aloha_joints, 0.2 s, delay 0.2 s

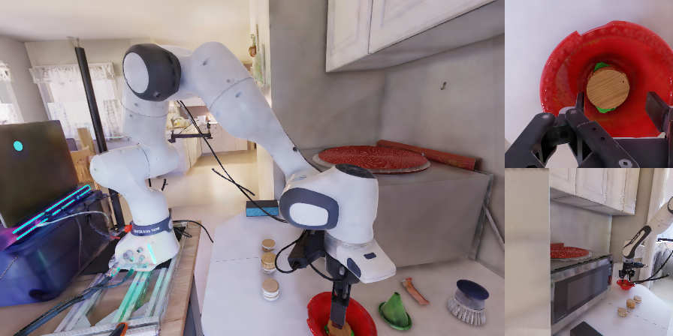R joints -41 31 11 -115 -10 145 12, 522 -298 65, -1 1 -100, 54 84 0, 62. Camera 320 -645 523, 5 96 -28, 100 -6 -5
[-0.709, 0.539, 0.190, -2.014, -0.174, 2.531, 0.208, 0.71]

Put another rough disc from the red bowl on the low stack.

[-0.674, 0.591, 0.148, -2.001, -0.145, 2.577, 0.291, 0.71]
